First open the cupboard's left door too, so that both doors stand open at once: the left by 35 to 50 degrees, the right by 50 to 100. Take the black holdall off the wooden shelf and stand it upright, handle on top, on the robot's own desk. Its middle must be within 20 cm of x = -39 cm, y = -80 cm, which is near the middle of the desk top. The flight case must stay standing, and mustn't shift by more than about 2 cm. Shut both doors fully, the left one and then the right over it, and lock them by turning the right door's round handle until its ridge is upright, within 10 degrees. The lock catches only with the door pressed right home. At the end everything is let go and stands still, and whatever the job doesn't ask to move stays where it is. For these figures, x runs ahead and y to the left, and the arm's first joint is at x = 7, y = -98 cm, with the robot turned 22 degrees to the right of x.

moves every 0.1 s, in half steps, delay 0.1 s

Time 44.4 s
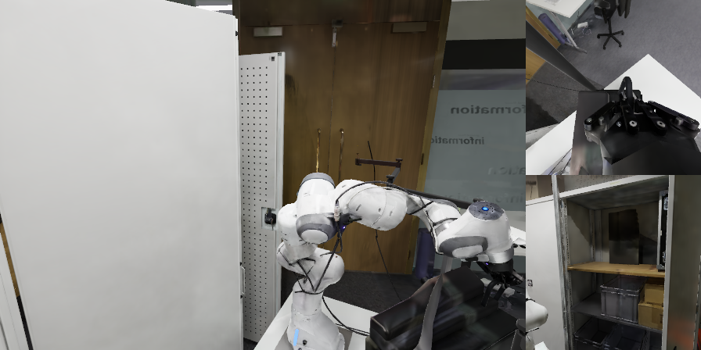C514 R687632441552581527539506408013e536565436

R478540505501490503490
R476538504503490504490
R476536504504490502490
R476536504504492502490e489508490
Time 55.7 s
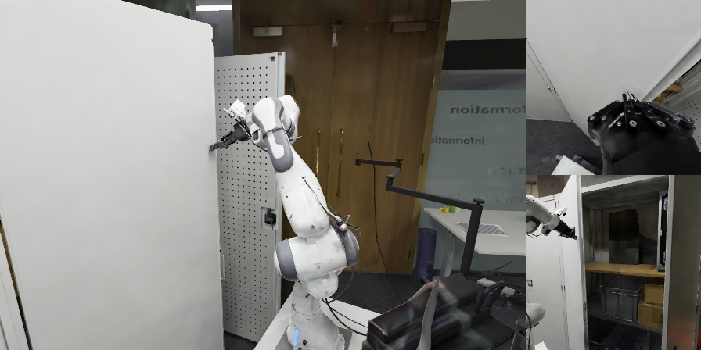C514 R447535506413546518509478597000e532587412

R388524578504486502500
R385524575504486502500
R381522568506486501500
R375518563506486501500
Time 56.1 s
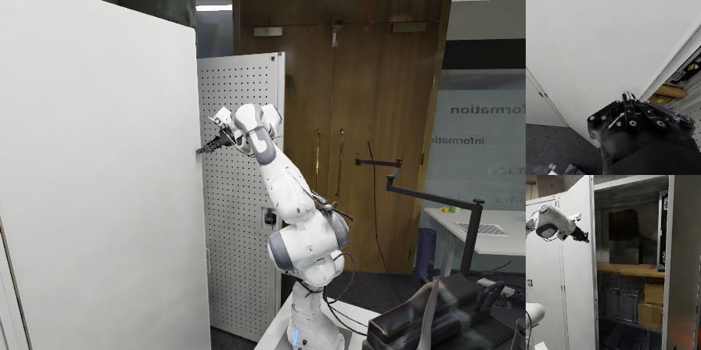C514 R429541521412544516507479598000e526580419

R371512554506486501500e474436574
R364508549505486503500e476434580
R362506541505484503500
R361504536504482504500
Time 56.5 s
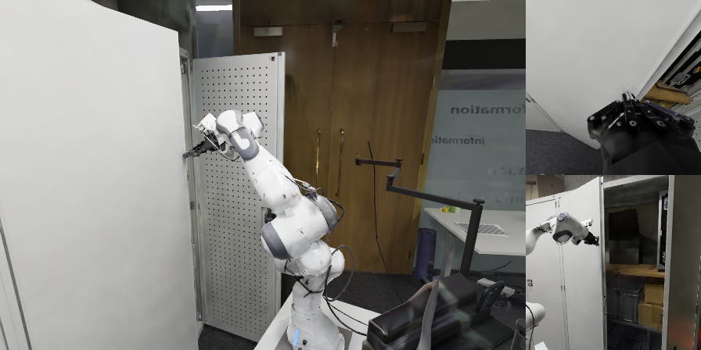C514 R414546530411543516507479597000e522574426

R364502531504482504500
R366498527504482504500
R372494519504482504500
R377490510504482504500
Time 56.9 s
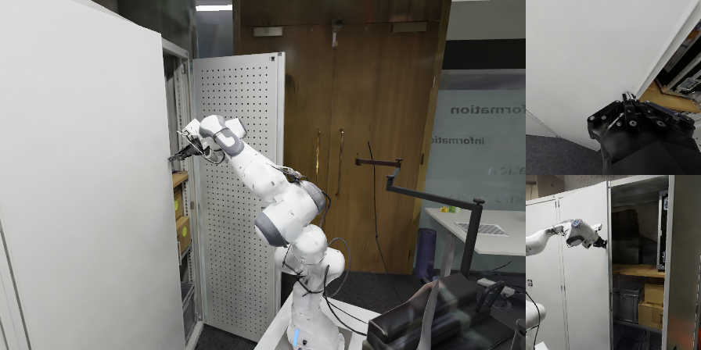C514 R395552538410541513505479598000e515568437

R385486503504482504500
R392484498506482505500e481466584
R402480491506482505500e485470580
R408478488506482505500
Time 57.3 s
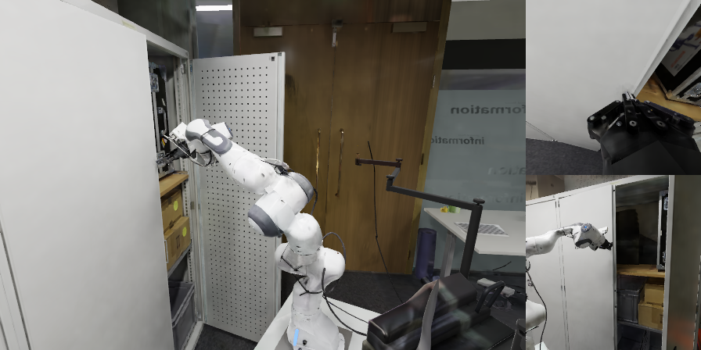C514 R383555542409541511503480598000e511565445

R419476484506484505500
R427474484506484505500
R438472481507486504500
R446470478507486504500
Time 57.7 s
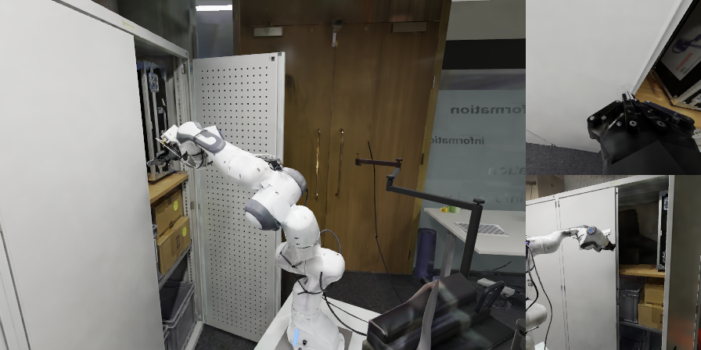C514 R372557544408539509502481598000e507564453

R457466474507486504500
R464466473507486504500
R472466471508488502500
R477466471508488502500
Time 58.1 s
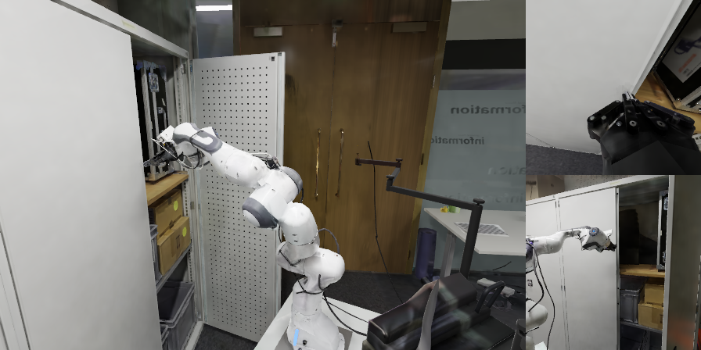C514 R369558545408539508501481598000e505563455

R482466469508488502500
R482466469508488502500
R484468470508488502500
R484468470508488502500
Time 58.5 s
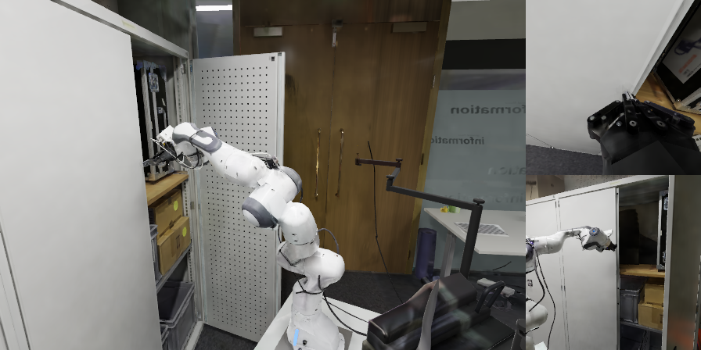C514 R368557545408538508500481598000e505563456

R486472475506490501500
R493482483504492502500
R497492492
R497496492
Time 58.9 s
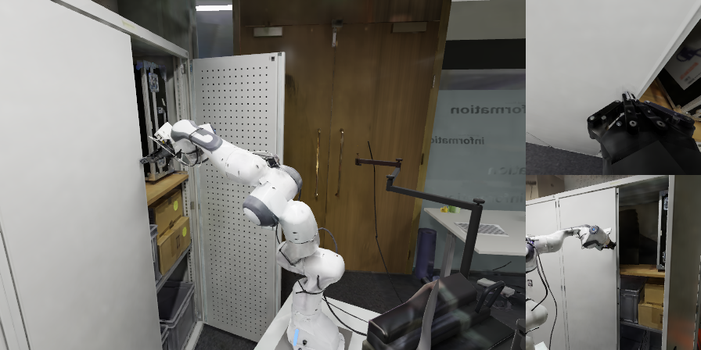C514 R367553542407538506497477597000e506563457

R497498492
R497498492
R497498492
R497498492
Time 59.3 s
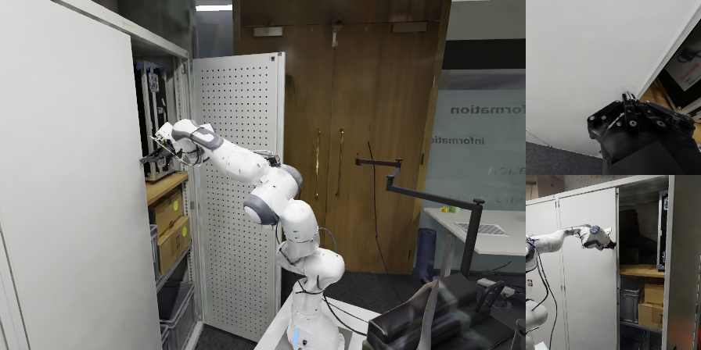C514 R367553542407537505496477597000e507562458

R497498492
R497498492
R497498492
R497498492
R497498492
R507506495497500501500
R518512500495500502500
R545530509487498505500
R573550520480498508500
R609576532471496513500
R633596539466496514500
R650608543461496516500
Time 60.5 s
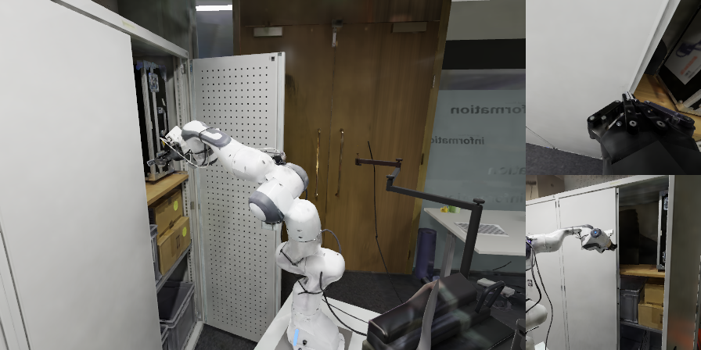C514 R375558546406534501496485599000e512560458

R661614544458496517500
R665612541457496519500e565486485
R667610538458496522500e559488494
R666604535458498522500
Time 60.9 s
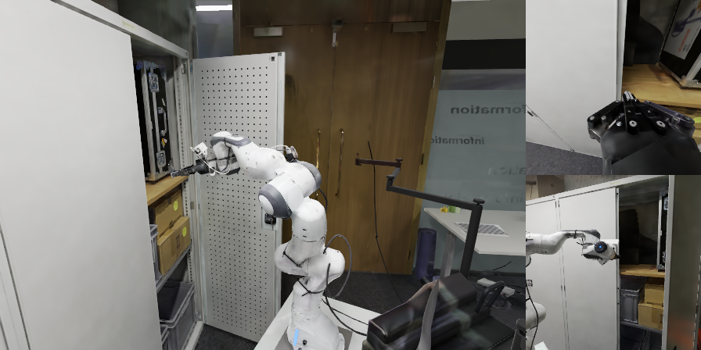C514 R397574556404526493494504600000e520557458

R666600535457498523500
R664594539455500523500
R663586541453502523500
R662580547449504522500
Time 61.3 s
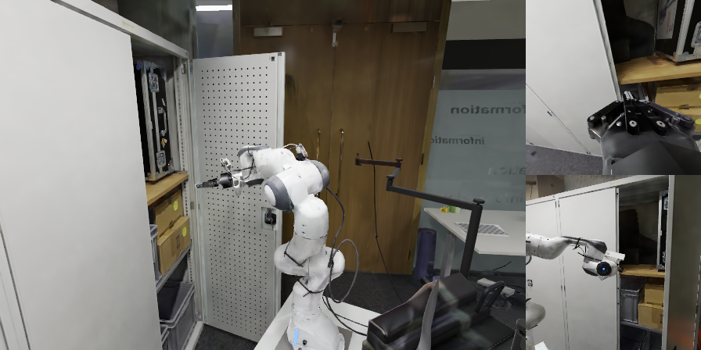C514 R421590566402516488492525597000e526555463

R664576552447506521500
R666572558446506518500
R665570559442506518500e545490589
R664568561440506517500e550494596
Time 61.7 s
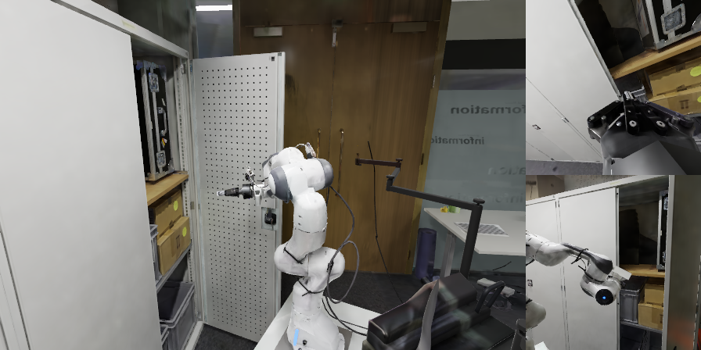C514 R445602577401504489493546588000e530553474

R661568562438506516500
R659568561437504518500
R658564565437504518500
R656560568437504518500
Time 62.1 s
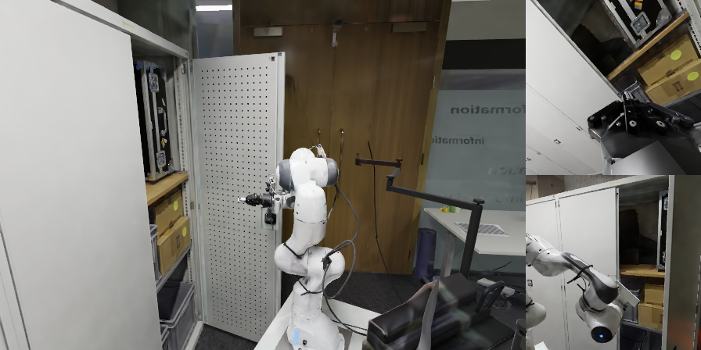C514 R469613588400495495493568573000e538553490

R656560573438504516500
R656560573440502517500
R656562573440502517500
R656562573439502519500
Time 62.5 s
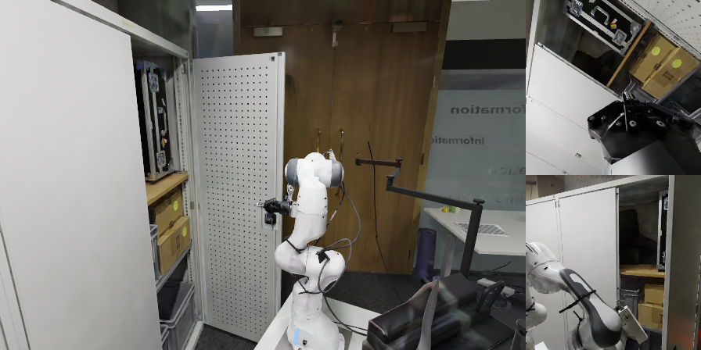C514 R493624600401487503490585552000e547558506

R655564575439502519500
R651562577442500518500
R648560580445500517500
R636550590453502514500
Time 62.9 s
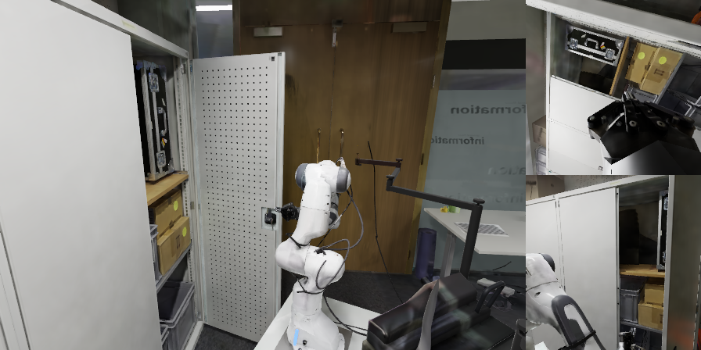C514 R520636614403480514484596524000e560568522

R623540599458504513500e547578577
R604524614468506511500e533578572
R588512628477508511500
R557502633486508506500
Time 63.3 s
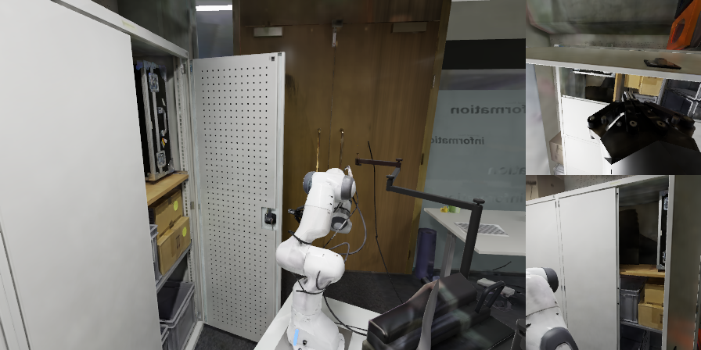C514 R538642631405478524480597510000e568579532

R532498634489508504500
R500500623493506501500
R473500614493506501500
R440500591493504501500
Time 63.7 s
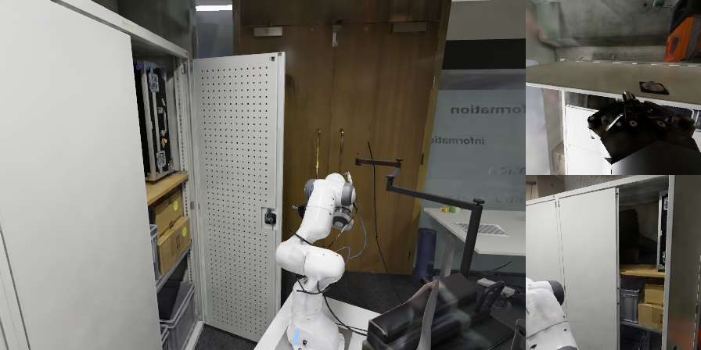C514 R542642647407477528478597510000e570587539

R418498575493502501500
R413498555492502498500
R417496541492502498500
R437496527492502498500
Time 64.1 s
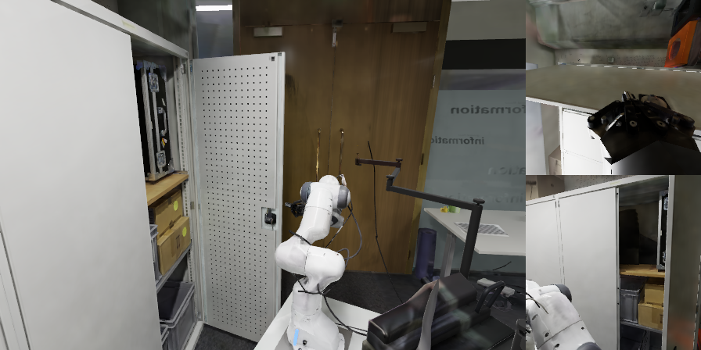C514 R531643657407476529478597510000e566591543

R455494518491502500500
R477496511493502501500
R490496506493502501500
R496496504493502501500
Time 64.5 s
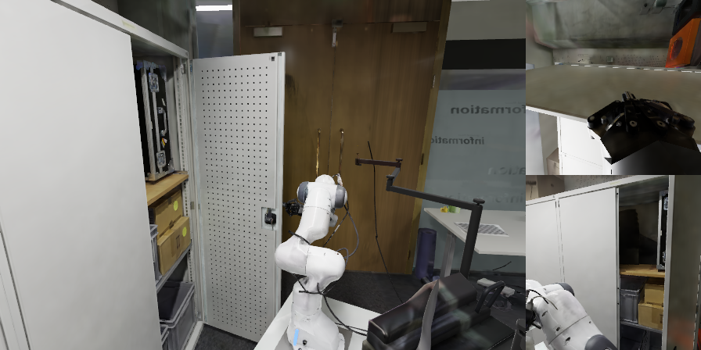C514 R525642660407477528478597510000e563591544

R497496505491502500500
R496496504492502498500
R496496504492502498500
R495496502494502499500
R496496500
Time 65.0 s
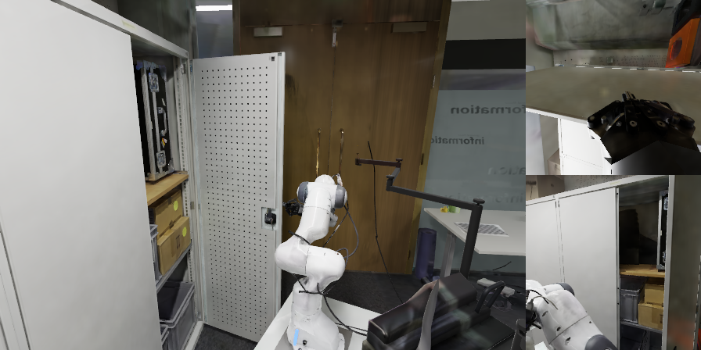C514 R525642661407477529478597508000e563591545

R496498498
R500498496
R500496496
R501498494
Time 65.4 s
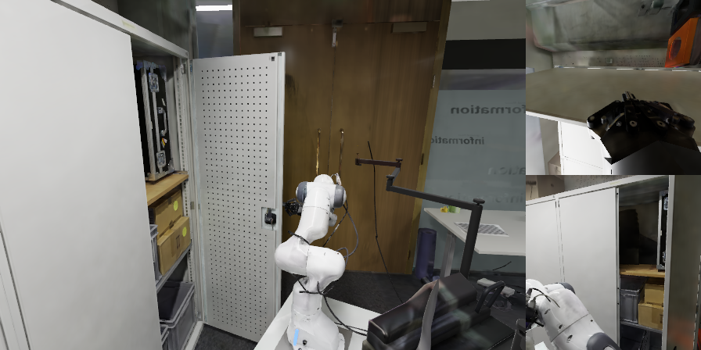C514 R524642661407478530479597507000e562591545

R501500494
R498502495
R498502495
hold
